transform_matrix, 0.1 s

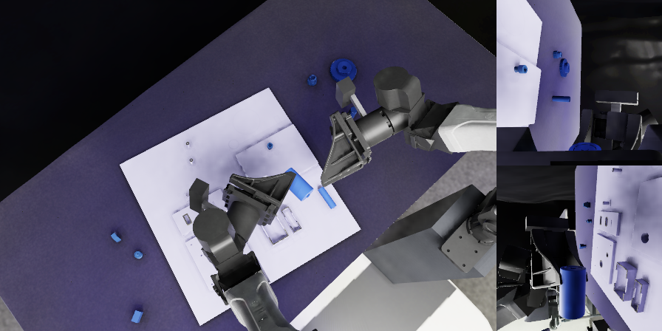R 285 -48 139, 28 93 -23, -2 -24 -97, 58. L 332 7 134, 33 -92 -20, 4 -20 98, 29. Camera 236 198 880, 22 -20 -95, -68 -73 0
right matrix: 0.959 -0.019 0.282 0.285 -0.278 -0.238 0.931 -0.048 0.050 -0.971 -0.234 0.139; gripper: 0.058
left matrix: 0.944 0.039 0.328 0.332 0.329 -0.196 -0.924 0.007 0.028 0.980 -0.198 0.134; gripper: 0.029

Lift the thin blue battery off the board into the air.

right matrix: 0.957 -0.067 0.282 0.274 -0.272 -0.542 0.795 -0.057 0.100 -0.838 -0.537 0.131
left matrix: 0.947 0.021 0.320 0.343 0.298 -0.425 -0.855 0.074 0.118 0.905 -0.409 0.132; gripper: 0.000
